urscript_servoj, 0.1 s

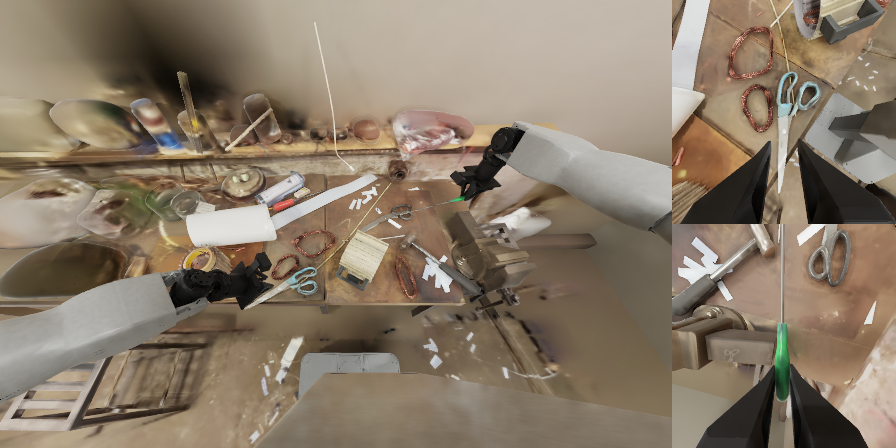R joints -73 -56 87 74 -2 -4 80, 635 -384 153, -11 11 -99, 97 24 -8, 16. L joints 42 89 -84 -129 53 25 5, 347 269 110, 32 -44 -84, -82 -58 0, 32. Torso joints -240. Base. Camera 160 62 726, 54 1 -84, 0 -100 -1
servoj([-1.2666, -0.9796, 1.5237, 1.2988, -0.0348, -0.0612, 1.3931]) # right
rq_move(209) # right
servoj([0.7287, 1.5560, -1.4739, -2.2526, 0.9318, 0.4439, 0.0937]) # left
rq_move(165) # left
set_torso([-0.240])
set_base([0.000, 0.000, 0.0000])

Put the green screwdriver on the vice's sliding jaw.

servoj([-1.2383, -1.0849, 1.5240, 1.4316, -0.0242, -0.1042, 1.3155]) # right
rq_move(255) # right
set_base([0.000, 0.000, -0.0005])
